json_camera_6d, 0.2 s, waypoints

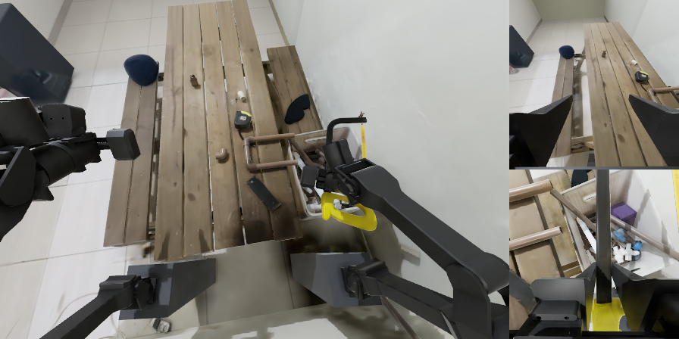R 236 35 624, 11 1 99, 98 17 -11, 18. L -337 -79 455, -2 -45 89, 100 -3 0, 86. Camera 935, -1 -40 -92
{"right": {"position": [0.236, 0.035, 0.624], "rotation": [0.170, -0.985, -0.006, 0.980, 0.170, -0.105], "gripper": 0.018}, "left": {"position": [-0.337, -0.079, 0.455], "rotation": [-0.028, -0.891, -0.452, 0.999, -0.033, 0.004], "gripper": 0.086}}

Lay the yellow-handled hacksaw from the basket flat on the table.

{"right": {"position": [0.231, 0.030, 0.607], "rotation": [0.174, -0.981, -0.088, 0.980, 0.181, -0.083], "gripper": 0.000}, "left": {"position": [-0.338, -0.079, 0.455], "rotation": [-0.028, -0.891, -0.453, 0.999, -0.034, 0.005], "gripper": 0.086}}
